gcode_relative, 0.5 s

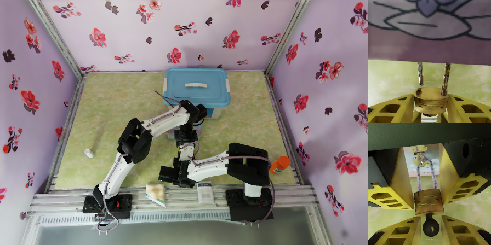R 201 -37 55, 83 -9 -55, -12 -99 -2, 16. L 232 -38 54, -25 1 -97, 0 -100 -1, 28. Camera -149 1 935, 51 -4 -86, -5 -100 2

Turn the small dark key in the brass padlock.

T1 G91 G1 X-10.1 Y-0.1 Z3.1 A-0.1 B0.2 C0.1 S30.2
T2 G91 G1 X0.5 Y-0.4 Z0.0 A0.2 B-0.3 C0.1 S0.0
